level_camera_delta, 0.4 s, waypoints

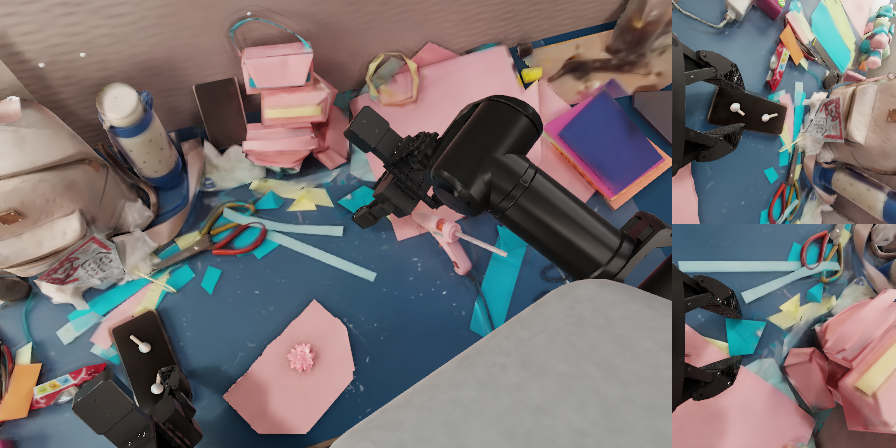R 55 856 374, -34 92 21, 55 1 83, 57. L -272 802 59, -43 76 48, 75 0 66, 49. Camera 873, 0 93 36, 100 0 0

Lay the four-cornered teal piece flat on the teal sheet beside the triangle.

R494468508503499502498 L500501499499500500501
